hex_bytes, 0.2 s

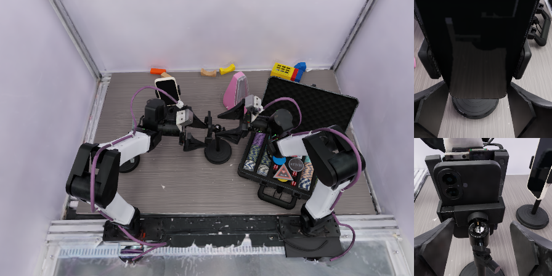R 23 749 478, -99 -15 8, 8 -1 100, 70. L -35 800 468, 98 17 1, 1 3 -100, 71. Camera 965, -3 87 50, 100 3 0

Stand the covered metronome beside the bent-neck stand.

85181071B76C8117E23038058007FF800800800A5E
